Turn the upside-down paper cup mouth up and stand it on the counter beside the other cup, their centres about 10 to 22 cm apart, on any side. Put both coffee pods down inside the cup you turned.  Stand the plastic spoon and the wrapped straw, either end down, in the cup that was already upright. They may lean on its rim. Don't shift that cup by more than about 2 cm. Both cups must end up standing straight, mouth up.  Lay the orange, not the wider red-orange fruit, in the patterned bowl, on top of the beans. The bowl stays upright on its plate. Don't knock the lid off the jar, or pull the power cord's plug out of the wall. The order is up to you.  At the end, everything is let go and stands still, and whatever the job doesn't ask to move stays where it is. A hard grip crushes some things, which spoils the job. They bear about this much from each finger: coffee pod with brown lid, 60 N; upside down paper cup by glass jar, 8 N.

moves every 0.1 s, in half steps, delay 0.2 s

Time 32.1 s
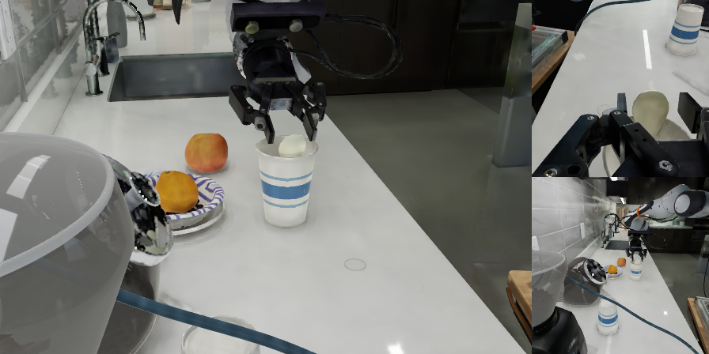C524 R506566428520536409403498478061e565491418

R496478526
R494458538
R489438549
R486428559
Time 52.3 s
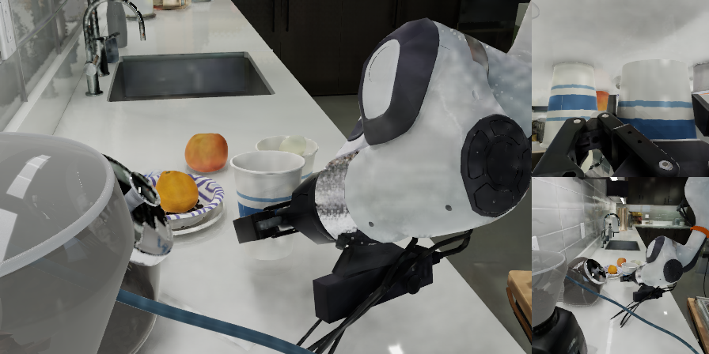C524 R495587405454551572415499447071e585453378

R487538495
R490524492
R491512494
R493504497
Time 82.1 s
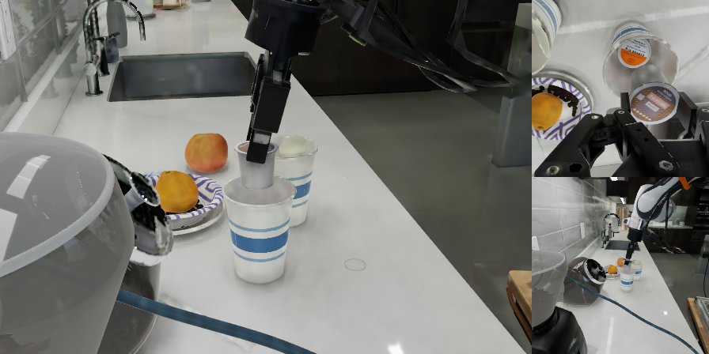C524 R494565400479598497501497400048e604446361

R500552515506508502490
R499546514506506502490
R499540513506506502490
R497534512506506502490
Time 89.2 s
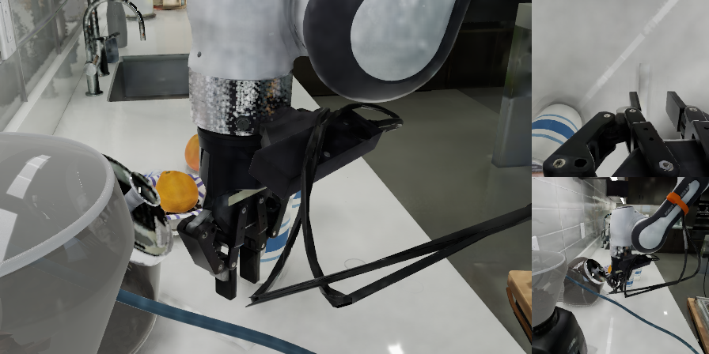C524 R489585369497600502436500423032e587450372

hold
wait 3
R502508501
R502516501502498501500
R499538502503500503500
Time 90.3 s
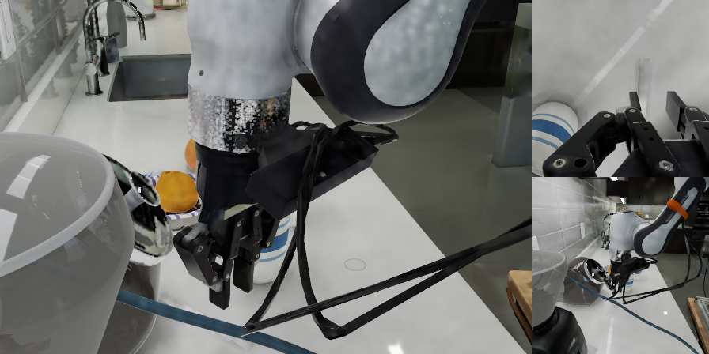C524 R488590370493600506436500423032e583452375

R504552495
R503534497
R501522498
R498514499
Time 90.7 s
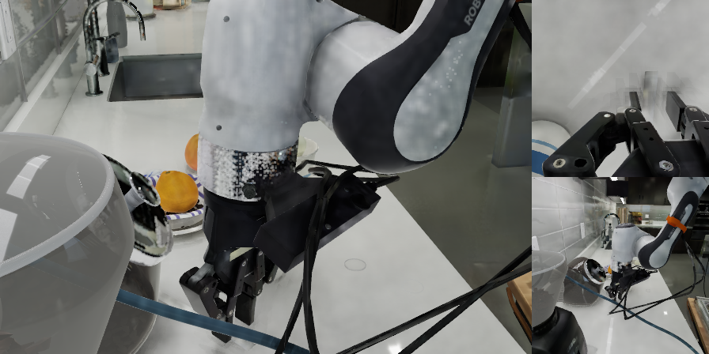C524 R488600370492599506436500423032e578456379

R497512501
R497508501
R498508499
R500508500
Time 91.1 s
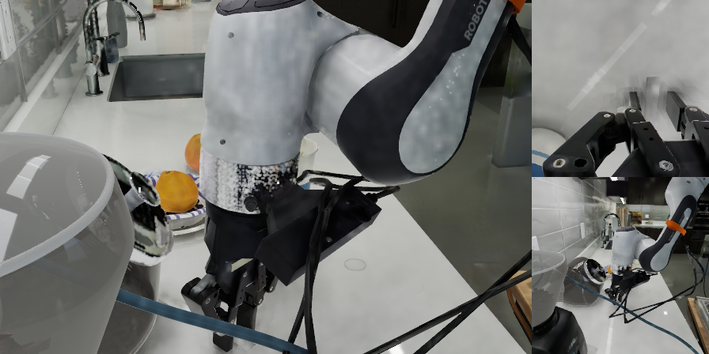C524 R488601370491599507436500423032e577456380

R500508500
R500508500500500500468
R500510500500500500468
R503510499500500500472
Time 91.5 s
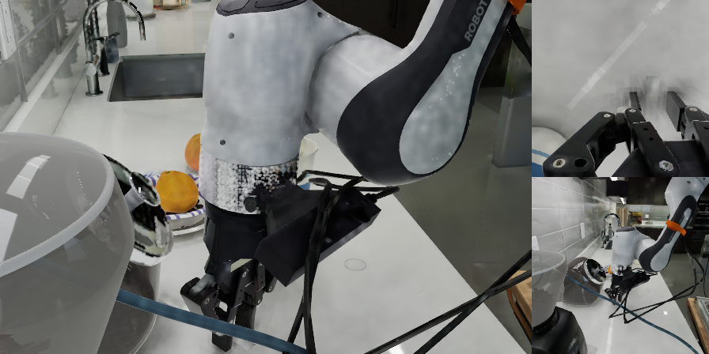C524 R488601370491599507436500423029e576456380

R505512498498500499482
R508506501499500497489
R510500502499500497489
R513484505497500497489
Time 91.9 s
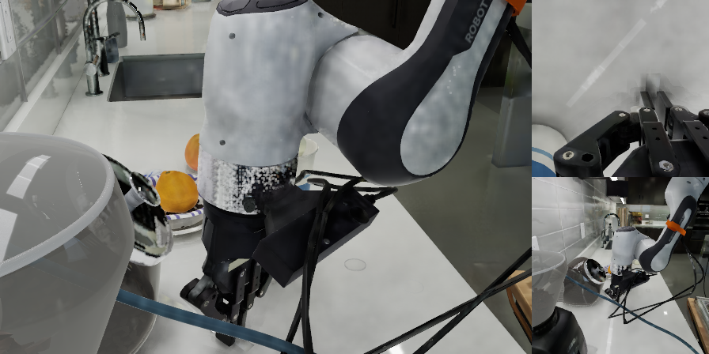C524 R487601370490599508436500423011e576457380

R516470508494500493490
R519448512489500485490
R523430518485498477490
R521436517490496481490
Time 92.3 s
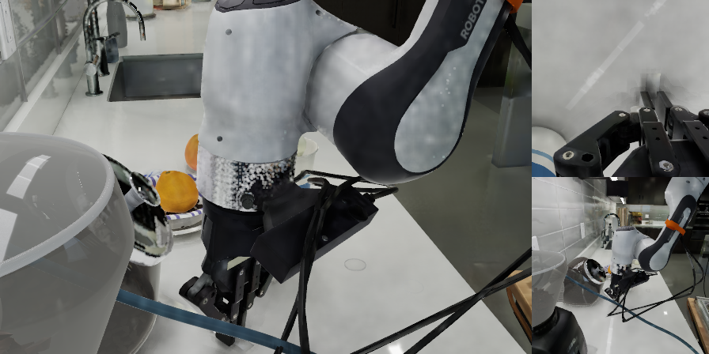C524 R487600370492600504435498424011e577456380

R516448513494494487490
R517466505498494493490
R519476501500494494490
R519480501500494494490
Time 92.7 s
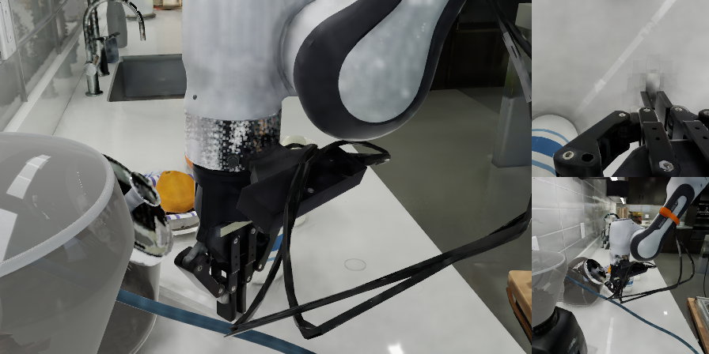C524 R488594372498600499434498424011e580455380

R519480501500496494490
R514480503
R509484506
R507490505
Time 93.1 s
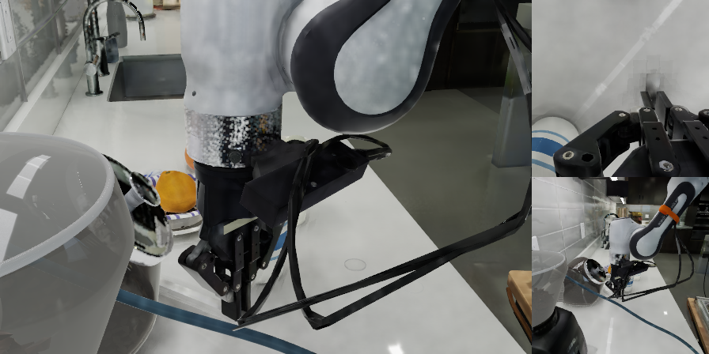C524 R489593371500600498435499424011e581454379

R504496501
R504502500
R503506499
R503506499
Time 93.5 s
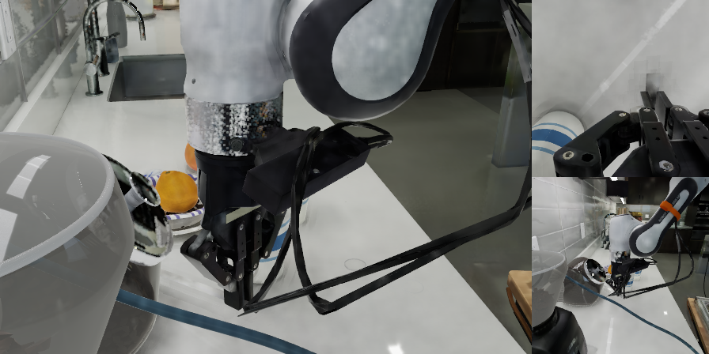C524 R490591372501600499436500423011e582453378

hold
hold
hold
hold
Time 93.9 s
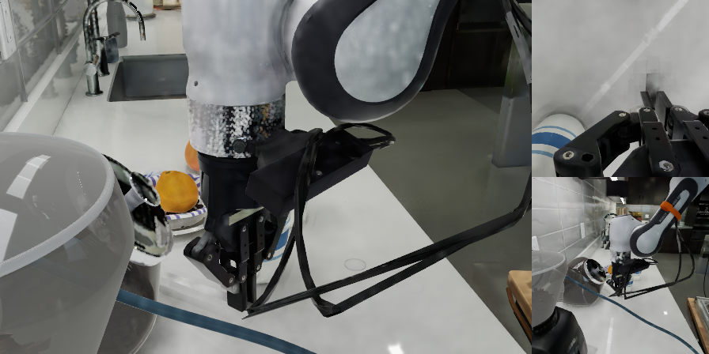C524 R491592372501600499436500423011e583453378

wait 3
R496488505497504501490
R496474509494508500490
R493436523486516497490
R492400536481524495490
R492368546476530490490
R495350550472532489490
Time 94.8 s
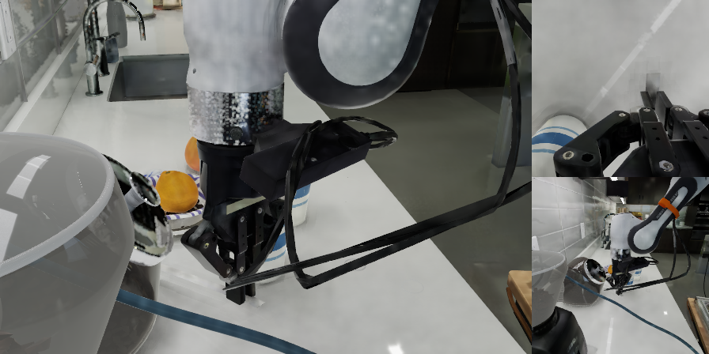C524 R490587374501600492430495429011e585452377

R498346549470534488490
R500350545468534488490
R503362548466534487490
R505374553465536486490
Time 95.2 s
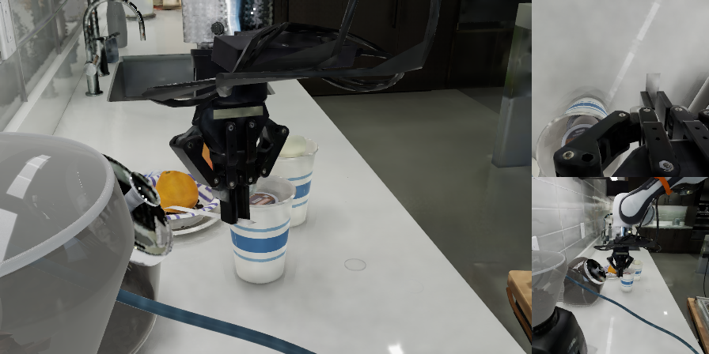C524 R489566382503597477417490445011e592449373

R508392561463536485490
R512404567464536484490
R515422570462536483490
R515436572462536483490
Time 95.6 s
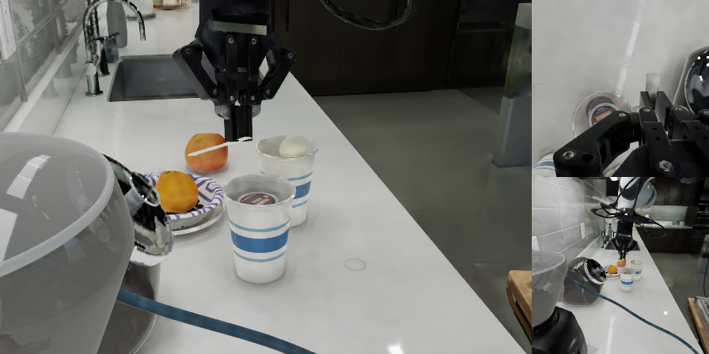C524 R491547393502591459407486465011e594449375

R508458550470528484490
R510470556468528483490
R513476559466528482490
R511480549472524485490
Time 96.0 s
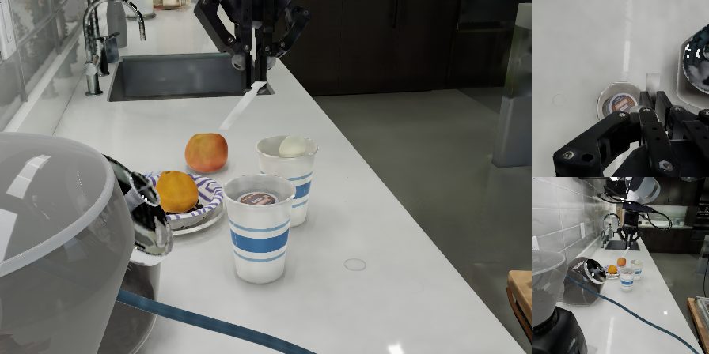C524 R494541402500585448403487479011e594450380

R514482563470526484490
R518482569466528482490
R512482556470522484490
R513496561465520484490
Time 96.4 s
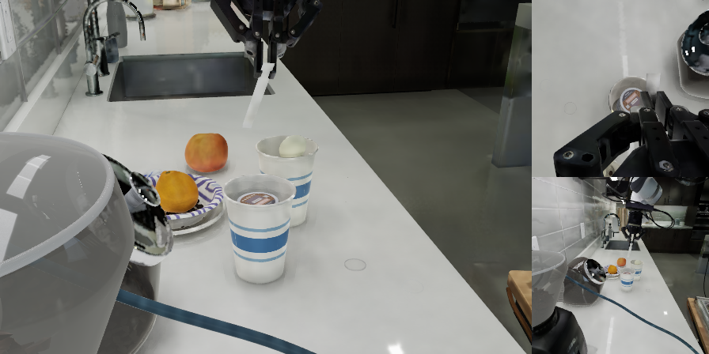C524 R498539411497578437401490493011e593452388

R510510562461520485490
R508538557454516486490
R504560555448512490490
R499554540458506492490
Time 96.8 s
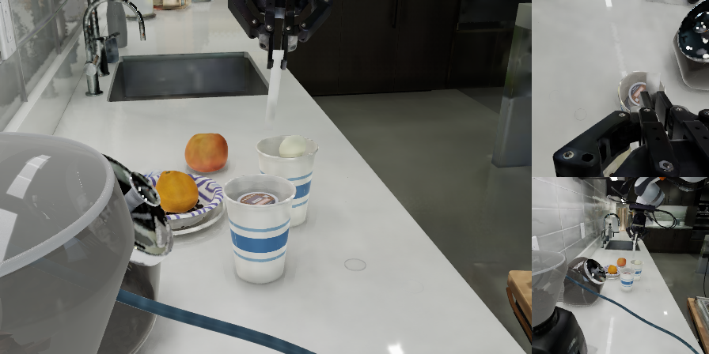C524 R501540420494568427400494503011e592457398

R492562536459502495490
R491566533458498497490
R492550525467498498490
R493550528475498499490e465572561
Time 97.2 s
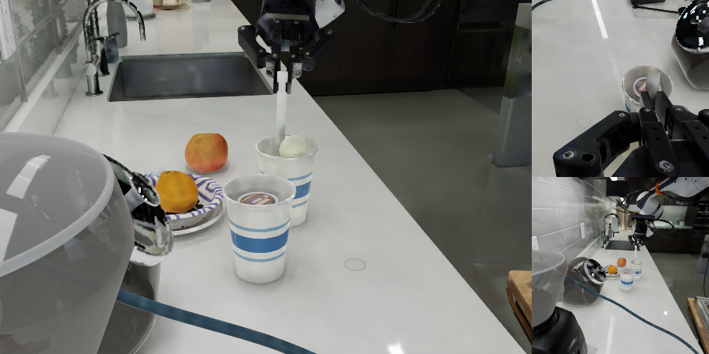C524 R502550425492552415400497508011e589466411

R495548528484498498490e469562546
R496532520490496498490
R496516511494494498490
R496506505497494497521
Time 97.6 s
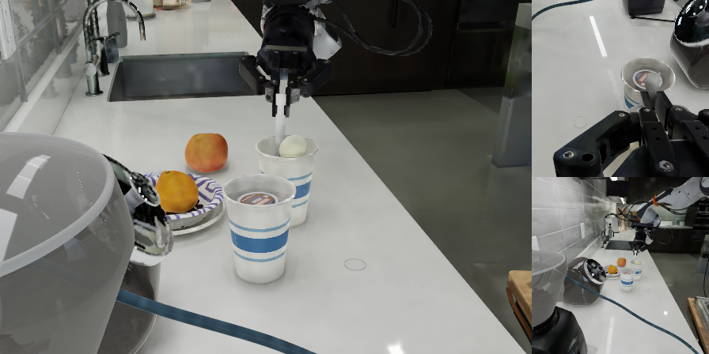C524 R502559429491543410400497509011e587474419

R497502503498494495521
R499502502498496495520
R501504503498496495510
R501496509
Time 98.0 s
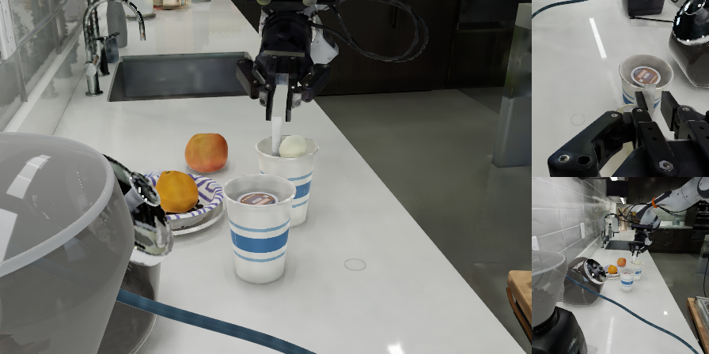C524 R501559429491542410400497508031e586476420

R500486515
R502458533499500497540
R504434549501500496540
R504414560501502496540
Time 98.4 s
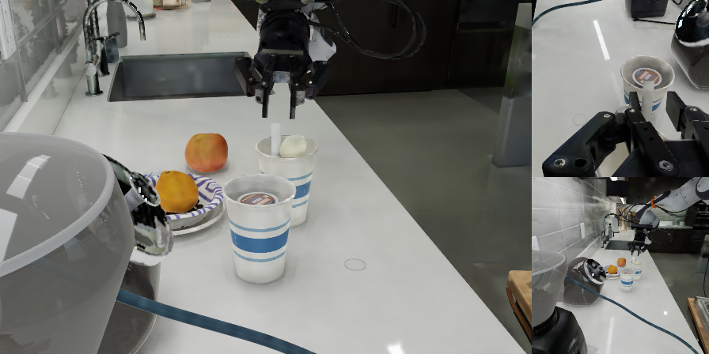C524 R501557430493541409400497506036e585477421

R504404562501502496540
R503404557500502496533
R503406553498504495524
R500438539498504495514
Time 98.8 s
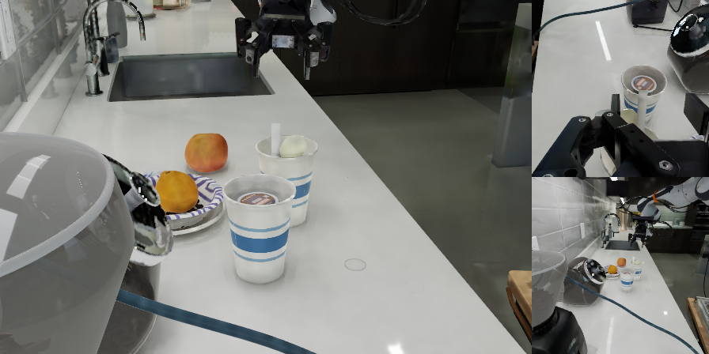C524 R502543438494543410400497505074e585477422

R497466525497504497505
R495488513496504499500
R493498506494504498500
R494498504495504496500
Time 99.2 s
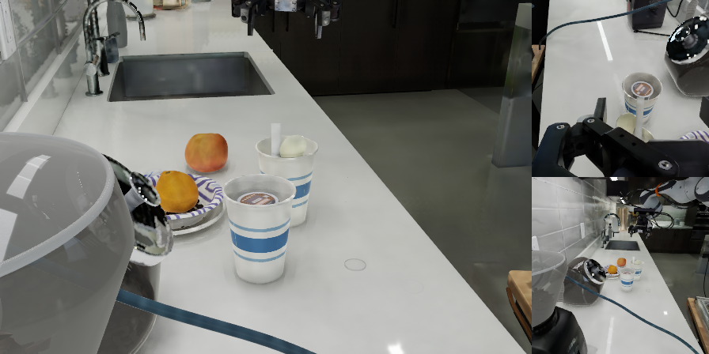C524 R503536443494544410400498505088e585479423

R495496502497504497500
R495494502
R497494501
R500494500
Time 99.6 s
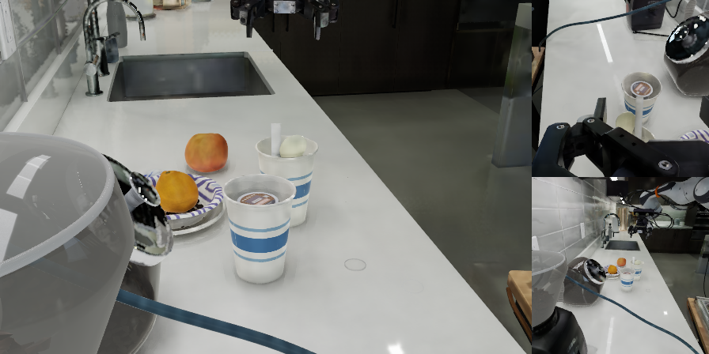C524 R502536443494543410400499506088e585480423

hold
hold
hold
hold
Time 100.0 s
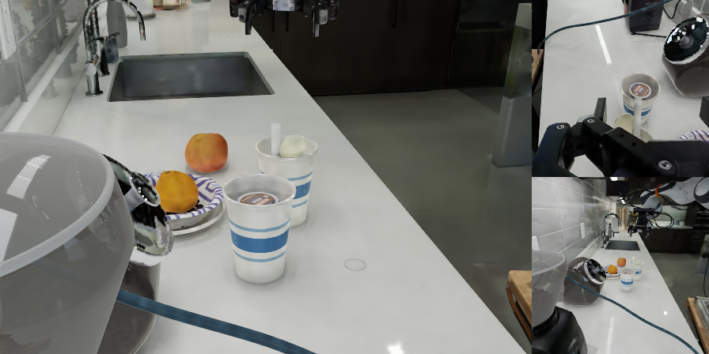C524 R502535443493542410400499507088e585480424

hold
hold
hold
hold
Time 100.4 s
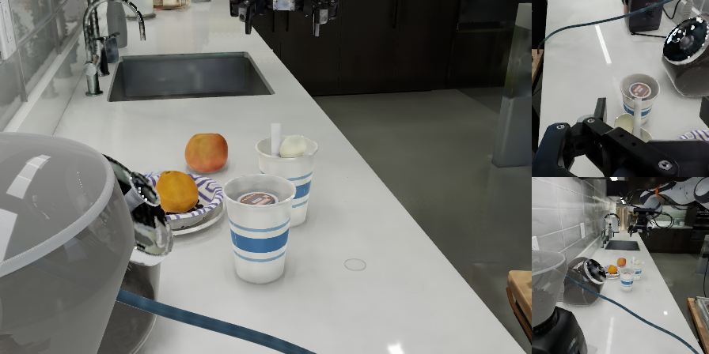C524 R502535443493542410400499507088e585480424

hold
hold
hold
hold
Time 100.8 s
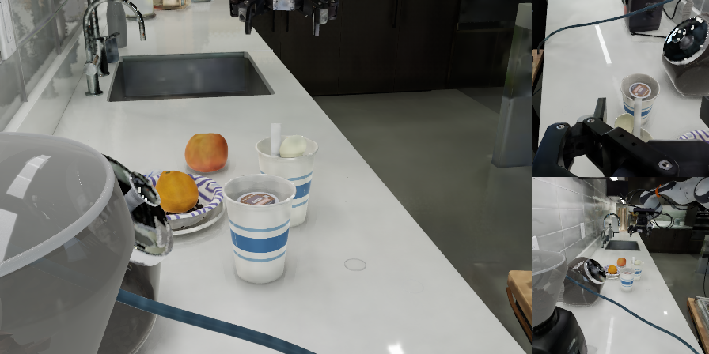C524 R502535443493542410400499507088e585480424

hold
hold
hold
hold
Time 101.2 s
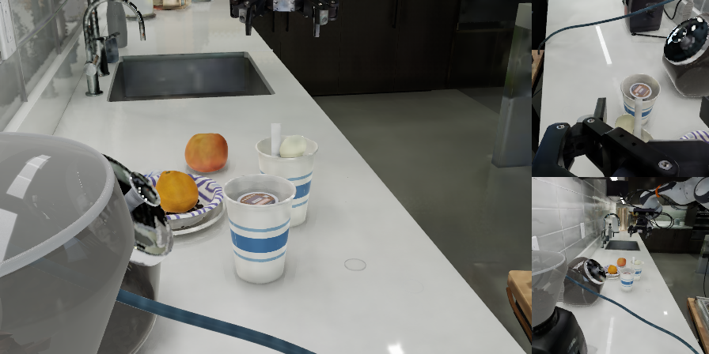C524 R502535443493542409400499507088e585480424

done
